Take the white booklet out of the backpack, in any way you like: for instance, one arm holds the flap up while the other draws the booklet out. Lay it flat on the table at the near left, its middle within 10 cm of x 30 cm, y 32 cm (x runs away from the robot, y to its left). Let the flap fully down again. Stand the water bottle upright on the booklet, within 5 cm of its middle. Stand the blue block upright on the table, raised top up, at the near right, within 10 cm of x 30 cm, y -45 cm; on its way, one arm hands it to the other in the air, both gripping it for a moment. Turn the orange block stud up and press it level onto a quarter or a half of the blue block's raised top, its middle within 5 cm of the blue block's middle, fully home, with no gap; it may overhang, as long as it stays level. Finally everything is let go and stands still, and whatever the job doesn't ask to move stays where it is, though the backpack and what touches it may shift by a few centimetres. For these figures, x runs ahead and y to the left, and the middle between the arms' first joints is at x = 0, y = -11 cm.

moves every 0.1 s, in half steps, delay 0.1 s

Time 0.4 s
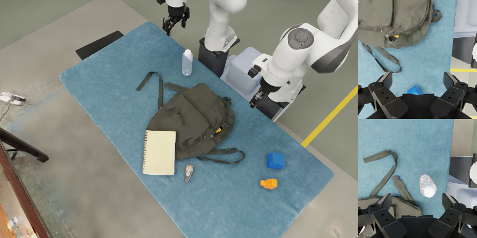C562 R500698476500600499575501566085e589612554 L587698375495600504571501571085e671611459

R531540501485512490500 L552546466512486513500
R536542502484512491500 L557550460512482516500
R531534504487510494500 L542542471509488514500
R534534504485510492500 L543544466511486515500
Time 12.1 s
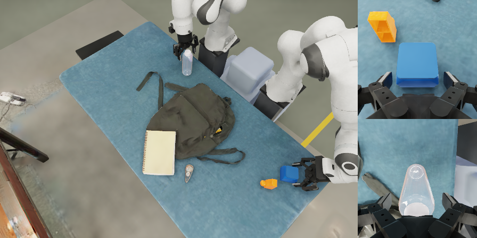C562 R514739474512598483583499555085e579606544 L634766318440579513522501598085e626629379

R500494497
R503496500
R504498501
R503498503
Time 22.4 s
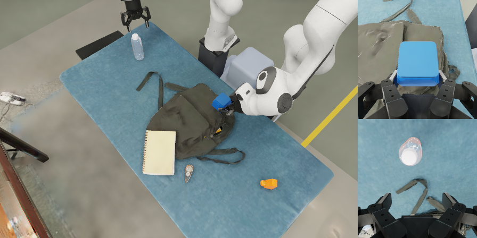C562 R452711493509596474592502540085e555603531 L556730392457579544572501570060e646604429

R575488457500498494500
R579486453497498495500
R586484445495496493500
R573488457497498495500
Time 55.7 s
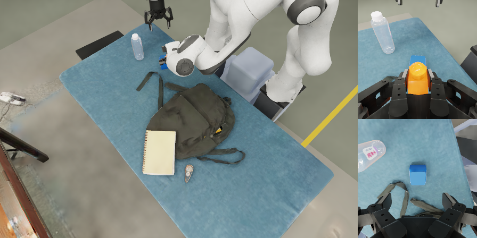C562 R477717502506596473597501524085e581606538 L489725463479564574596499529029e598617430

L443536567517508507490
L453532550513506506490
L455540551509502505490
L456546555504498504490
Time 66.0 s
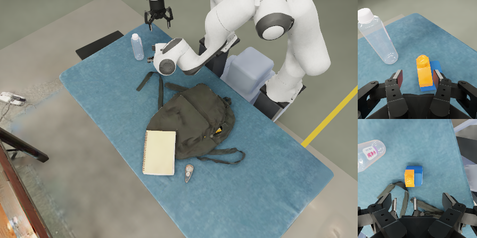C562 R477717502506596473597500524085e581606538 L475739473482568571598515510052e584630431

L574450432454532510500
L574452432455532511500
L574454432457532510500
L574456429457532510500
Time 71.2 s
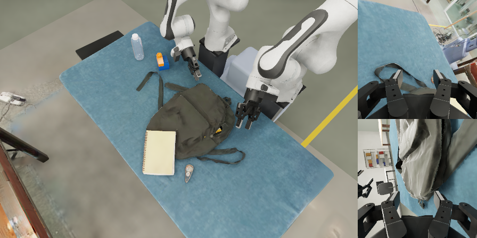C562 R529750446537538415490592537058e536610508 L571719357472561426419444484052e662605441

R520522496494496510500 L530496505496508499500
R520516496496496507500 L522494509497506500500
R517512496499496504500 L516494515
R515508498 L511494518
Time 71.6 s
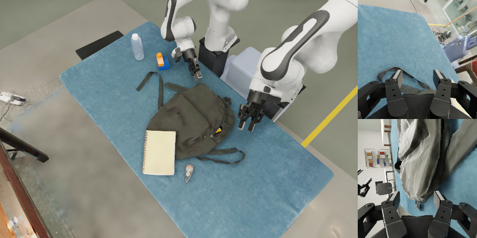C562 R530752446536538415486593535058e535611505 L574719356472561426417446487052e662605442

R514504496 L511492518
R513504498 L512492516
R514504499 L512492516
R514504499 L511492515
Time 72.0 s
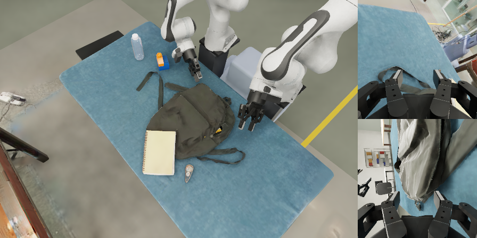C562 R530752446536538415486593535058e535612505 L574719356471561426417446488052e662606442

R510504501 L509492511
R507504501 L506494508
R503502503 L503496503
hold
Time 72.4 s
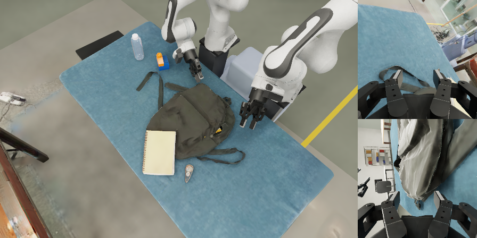C562 R532752446537538415485593535058e535612504 L575718358469560426418444489052e665607445

L498502496
L498504496
L498504496
L498504496
L498504496
L498504496
L498504496
L498504496
R505504491 L498504496
R511510478 L497504497
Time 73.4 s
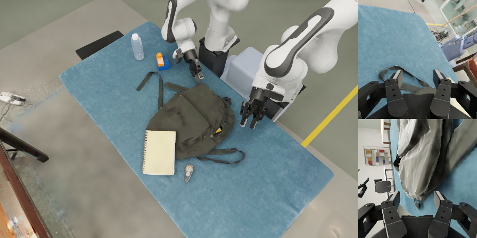C562 R531752445537538415485593535058e535612504 L575718358469559426418444489052e666607445

R517514469 L497504497
R521518468 L497504497
R518520471 L497504497
R509516478 L497504497
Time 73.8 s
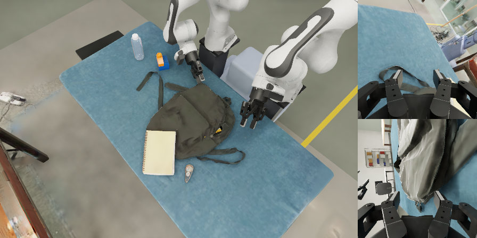C562 R534753442536537414486593535058e535612502 L575718358470560426418444489052e666607445

R503516479
R500514479
R503516476
R504516474
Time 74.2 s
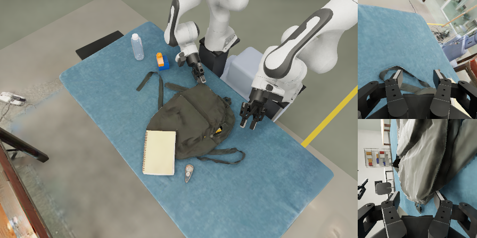C562 R535754440536538414486593535058e535613500 L575719358470560426418445488052e665606444

R506516476
R503514479
R500512484
R498510487
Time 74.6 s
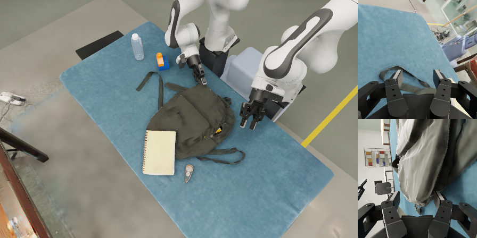C562 R536755439536538415485593535058e535614498 L575719358470560426418444488052e665606444

R497508489
R499506489
R499506489
R498506490
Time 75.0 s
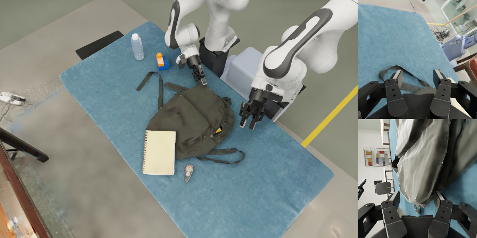C562 R536756438536538415485593535058e535615498 L575719358470560426418444488052e665606444

R500506494
R500504497
hold
hold
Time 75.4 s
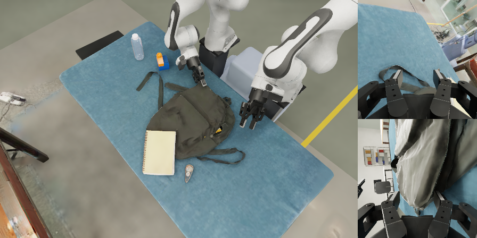C562 R535757437537538415485592535058e534615496 L575719358470560426418444488052e665606444

hold
R500496500
R500496500
R500496500
R500496500
R500496500
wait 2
R499490499498504485482
R497484497498508469482
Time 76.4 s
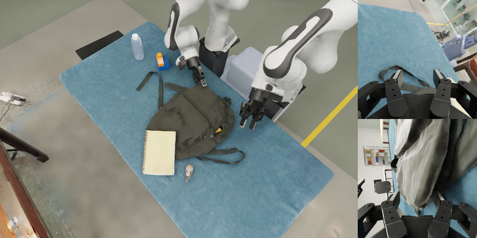C562 R536756437537537415486593534056e534616496 L575719358470560426418444488052e665606444

R494480498500512455484
R492482503501514448500
R489484506501512445500
R491486508499510443500
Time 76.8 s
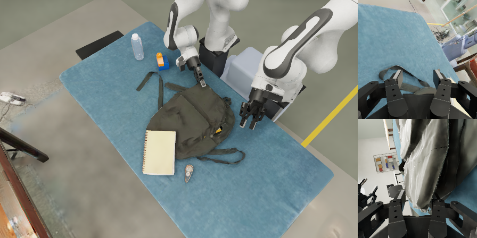C562 R535752435537527411510594533040e532617496 L575718358470560426418444488052e665606444

R489484506502508443500
R489482503506506442500 Le492500512
R483470495517502445500 Le489498512
R478458489524498449500
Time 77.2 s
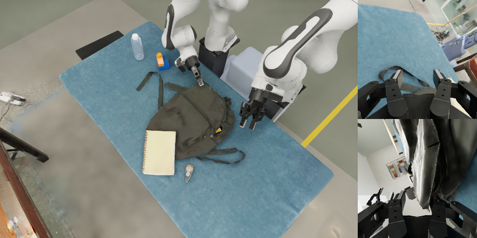C562 R533749434536519409538587533040e529618495 L575718358470560426418444488052e665606444

R481462491521496465460
R489466498514494481460
R498474506509494492463
R505484512507494498479
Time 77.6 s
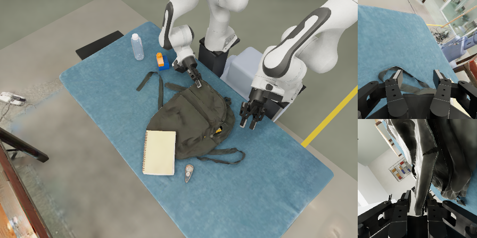C562 R530746431538519410550578538011e530617497 L575718358470559425418444489052e664606445

R506488514507494498489
R506490514505494497490
R506490514504494498490
R505490512
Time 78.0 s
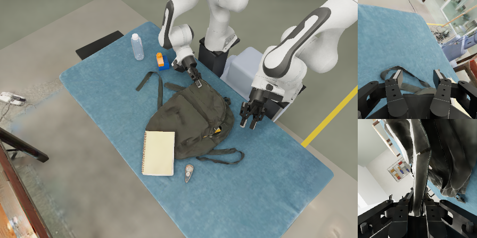C562 R530745432540521411550577540010e531616499 L575718358470560426418444488052e664606446

R505492510
R505496507
R504500504
R504502504
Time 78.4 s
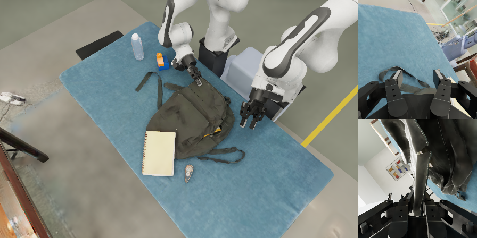C562 R531744433541521411549577541010e532614501 L575718358470560426418444488052e664606446

R503504503
R493476493509500490490
R482448484517500481490
R480442480516500482490
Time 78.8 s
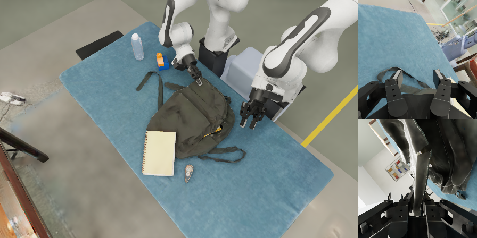C562 R531744433542522412552574543010e533614502 L575718358470560426418444488052e664606446

R470424471519500479490
R464418462520502475490
R470434465517502478490
R461434457520502475490
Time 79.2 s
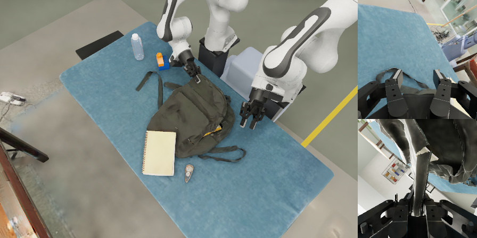C562 R527733431546527415561560552010e540608511 L575718358470560426418444488052e664606446

R453436450522502472490 Le488498508
R459450453520502475490 Le486498509
R457456452518502476490 L489512525500510497500
R459464453518502473490 L479524548501520493500
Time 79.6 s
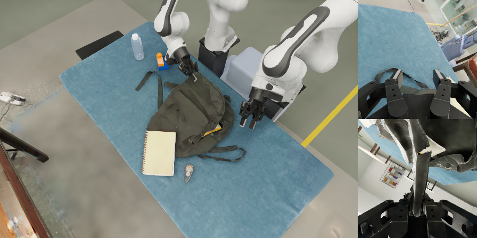C562 R522725426549530418567547557010e545606516 L574718359469560426418444490052e663606447

R459466453520502472490 L470534570502526491500
R457472452521502470490 L468542584504530490500
R456476450521502470490 L464546591502532489500
R459482450521502470490 L466546593502534489500
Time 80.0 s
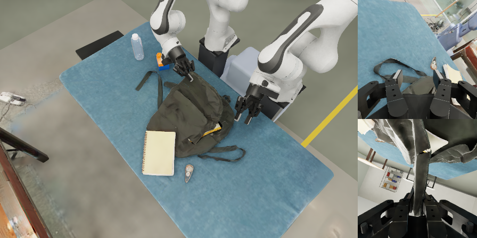C562 R518720423552533421572532561010e545606517 L570721367461561431415447500052e662606447

R462492453519500469490 L463550590502534489500
R463500451521500468490 L461552589503534487500e460488475
R464504450519498466490 L461556586503532487500e447486472
R466508451519498466490 L457560582505532486500
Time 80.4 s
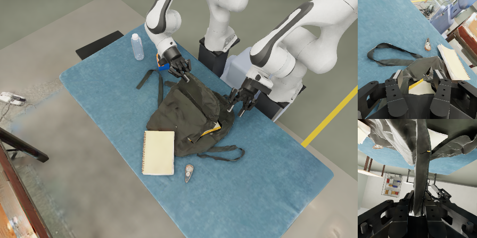C562 R513717419555535425577513563010e543607514 L564727382452564440414451518052e660605445

R467510452519498466490 L454564579505532486500
R469512456518496468490 L450562571505532488500
R475512462513496474490 L458550551504524490500
R481512467506496481490 L461546541502520491500
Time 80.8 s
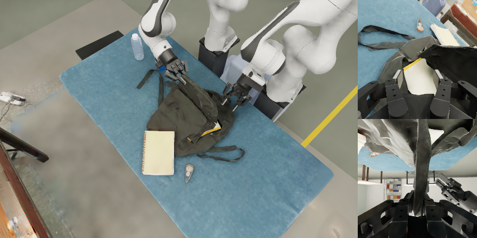C562 R510717416560536428578496562010e540608511 L559733393446567450416455530052e654604441

R487510472501496487490 L464542532501516493500
R492510476498496490490 L466538529501516493500
R493508478498496493490 L469536526500514494500
R493506478498498493490 L470532522500512494500
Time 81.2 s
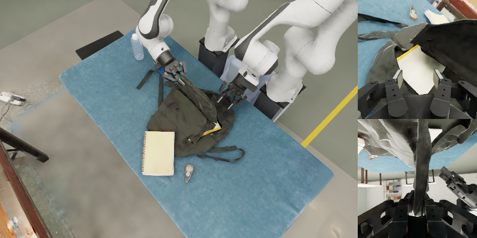C562 R509718415561535429578493563010e538610508 L555738398444570455417457537052e647603438

R495506479498498493490 L474528517498510496500
R496506483497498495490 L475526516500508497500
R499504489 L480524514499508499500
R501504493 L480522514499506499500
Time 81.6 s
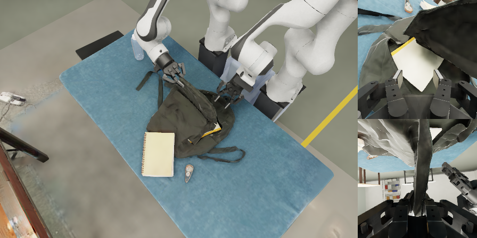C562 R508719413563534430577491564010e536611506 L553740400444571458418459540052e643603436

R501500496 L480522514499506499500
L482518511
R501496499 L486516506
R501496499 L487514502
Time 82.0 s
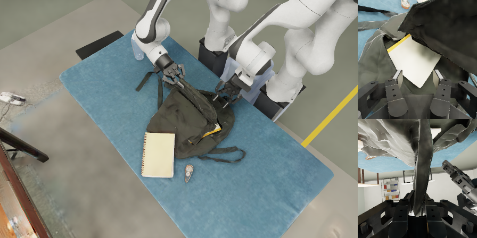C562 R508719413563533430576490564010e535612505 L552741402443572460419459542052e641603435

R501496499 L489512501
R501496499 L490512502
R501496499 L492510500
L493510502
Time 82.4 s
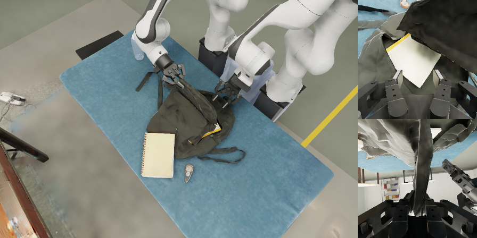C562 R508719412563533430576491564010e535612505 L551742402443571459419459543052e639603435

L494508500
R502498504 L497506500
R502498504
R502498504
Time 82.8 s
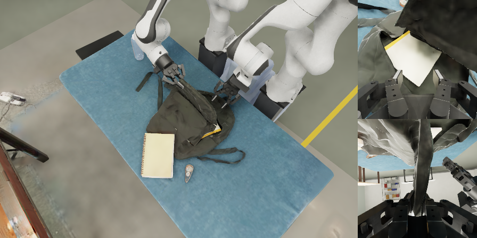C562 R508719412563532429576491564010e535611505 L550743403443571459419460543052e638603434

R502498504 L501496499
R502498504 L501496499
R500498503 L501496499
R500498503 L503496497
L503496497
L503496497
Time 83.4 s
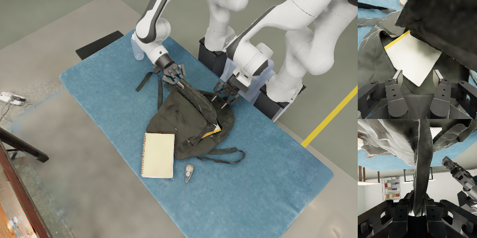C562 R508719412563532429577492564010e536611505 L550743402443571459419460543052e637603434

L501496499
L501496499
L501496499
L501496499
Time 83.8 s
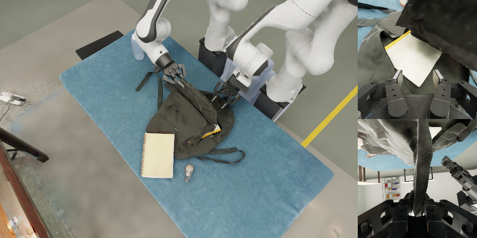C562 R508719412563532429577492564010e536611505 L550743402443571459419460543052e637603434

L501496501
L501496501
L501496501
L495494503503488508492
L489492506507474517492
L482488511510460522493
L481490515510456525500
L483492519510454525500
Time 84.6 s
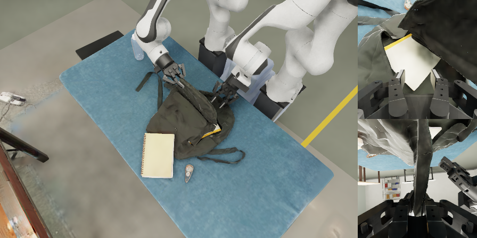C562 R508719412562532429577492564010e536611505 L547741402443568453418450528044e637603435

L488496519510452525500
L491500516511452523500
L492502515511452523500
L494504513511452523500
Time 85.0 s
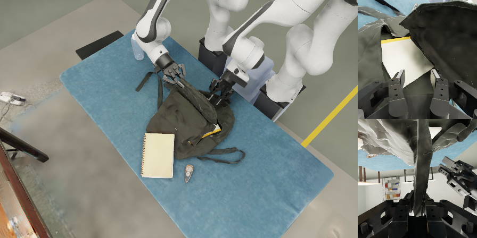C562 R508719412562532429577492564010e536611505 L544739404446564445421439508044e637603436

L492508512511450523500
L489510512513450522500
L484514512513452522500
L481518512514452520500
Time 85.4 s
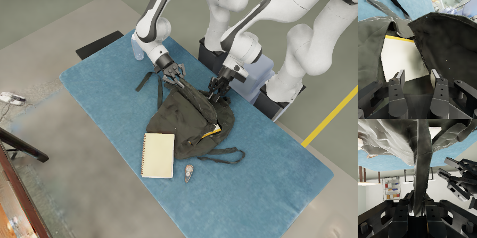C562 R508719412562532429577491563010e536611505 L543737405451560437431429486044e636604437

L479524511514450520500
L479530511514450520492
L479536511514450520492
L481542510512450519493
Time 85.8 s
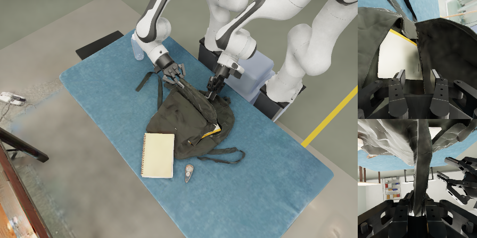C562 R508719412562532429577491563010e536611505 L540736406458558430448422466040e632604438

L482544508512450519500
L482548508512450519500
L483552507515450519500
L483556507515448519500
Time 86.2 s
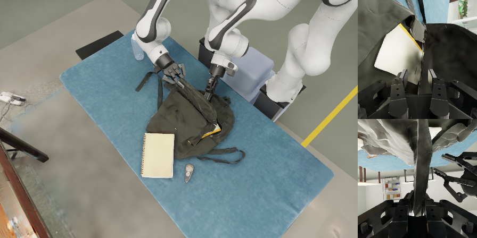C562 R508719412562532429577491563010e536611505 L536738407469558425472419449036e623606437

L485556505514448518500
L485558505512448519500
L486558506512448519500
L488560508512448519500
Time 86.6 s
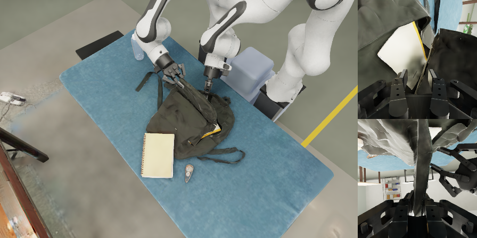C562 R508719412562533429577491563010e536611505 L534743406479561423496421439036e614609437

L488560508512448519500
L488562508512450519500
L488566505514450518500
L493568499511462512500
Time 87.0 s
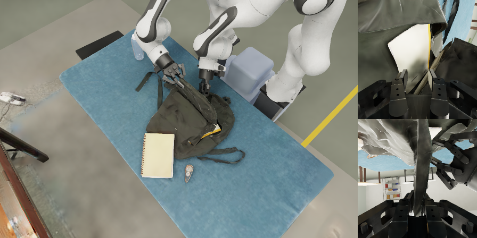C562 R508719412562533429577491563010e536611505 L532747406488563423519426436036e607612436

L497568495507474504500
L505564491504484498500
L507558493504488496500
L505548494504492496500
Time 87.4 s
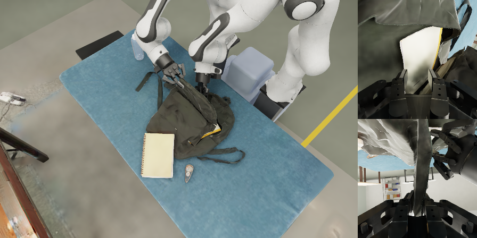C562 R508719412562533429577491563010e536611505 L531754405493565424530429436036e601615434

L504542496504494496500
L501540496503496497500
L500542497
L501544499
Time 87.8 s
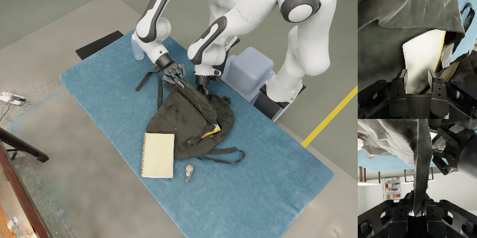C562 R508719412562533429577491563010e536611505 L531756404494565424531429437036e598617434

L500540500
L500536500
L500532500
L500528500
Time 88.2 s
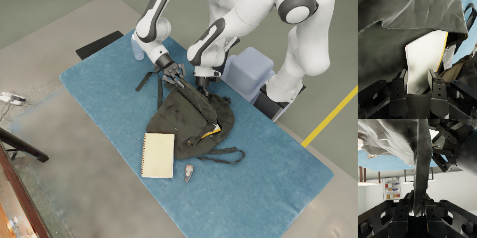C562 R508719412562533429577491563010e536611505 L531758404494565424531429437036e597618434

L501526501
L501526501
L500524503
L499520501
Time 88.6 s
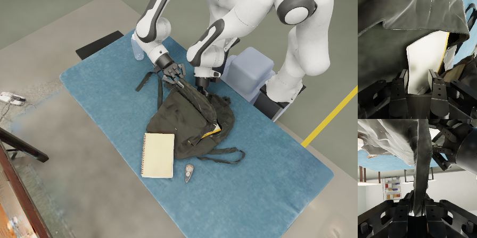C562 R508719412562533429577491563010e536611505 L531760404495565424531429437036e596619433

L499512501
L499504501
hold
L500496503
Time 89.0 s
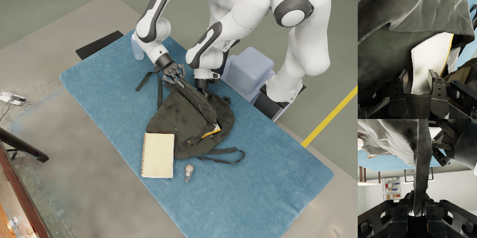C562 R508719412562533429577491563010e536611505 L531762404496566425530429436036e594620433

L500496503
L500496503
L500496503
L500496503
L500496503
L500496503
L500496503
L501496496493500496500
L504496490485500492500
L508496485480500490500
L510498482474500487500
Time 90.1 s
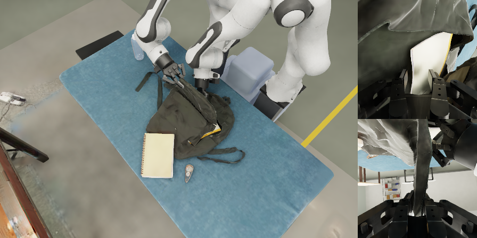C562 R508719413562533429577491563010e536611505 L531761403497564423530427438036e593621433

L510502482475500486500
L510506482477500487500
L510506480482498490500
L511504475484498491500
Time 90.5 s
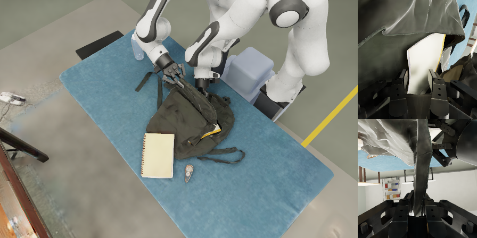C562 R508719413562533429577491564010e536611505 L533761402499557418527421445036e591622434

L511500472487498494500
L510498471487498494500
L511498472490498494500
L510500474490498494500
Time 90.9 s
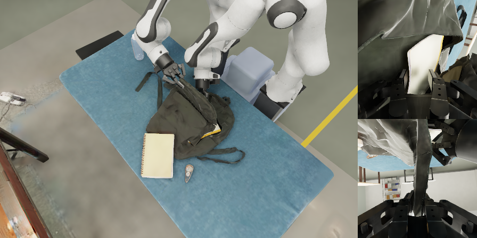C562 R508719413562533429577491564010e536611505 L533761402499556417526420446036e590623434

L508500475490498494500
L508498475490498494500
L508498475490498494500
L508500475490498494500
L506500481493500496500
L501502493
